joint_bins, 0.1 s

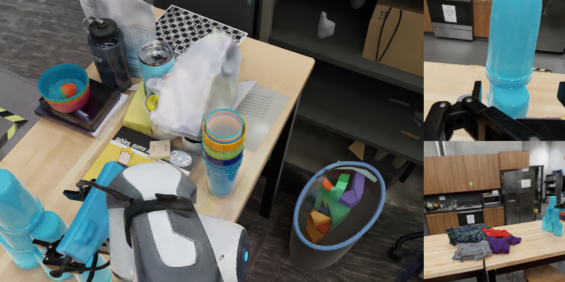R joints -78 -7 33 -139 109 132 48, 335 508 271, -2 94 -34, 100 2 0, 88. Camera 145 159 910, 54 20 -82, 35 -94 0

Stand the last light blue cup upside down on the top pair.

128 127 127 127 127 127 129 255
